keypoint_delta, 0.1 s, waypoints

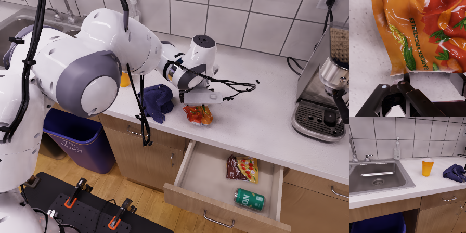R 85 743 669, -1 99 13, -100 0 -5, 60. Camera 942, 0 77 64, 100 0 0

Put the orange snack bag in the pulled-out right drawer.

R505494469504499491514501521
